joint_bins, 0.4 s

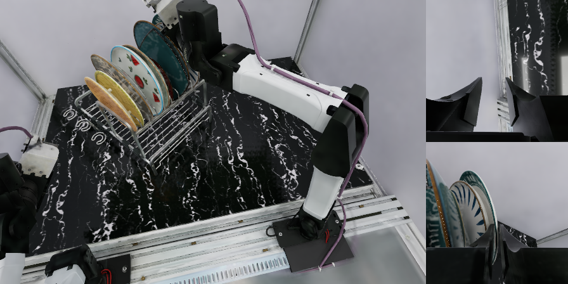R joints 39 102 99 -2 30 -28, 470 -46 380, 99 15 -7, 16 -85 51, 5. L joints 7 31 40 -43 -20 40, 186 412 200, 72 43 -54, -7 -74 -67, 36. Camera -120 2 716, 56 -11 -82, -20 -98 0

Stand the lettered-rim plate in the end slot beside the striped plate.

128 128 121 133 128 126 0 128 128 128 128 128 128 104
